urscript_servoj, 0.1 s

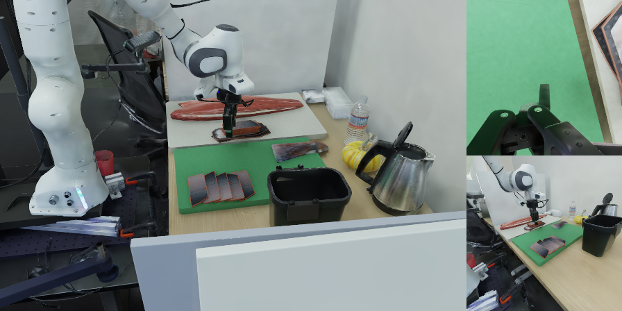R joints 1 3 14 -141 0 147 33, 474 124 86, 2 2 -100, 33 94 2, 66. Camera 285 -944 741, 15 81 -57, 98 -18 0
servoj([0.0131, 0.0597, 0.2416, -2.4551, -0.0007, 2.5740, 0.5695])
rq_move(64)

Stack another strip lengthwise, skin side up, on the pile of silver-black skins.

servoj([-0.0059, -0.0077, 0.2166, -2.5541, 0.0237, 2.6258, 0.6625])
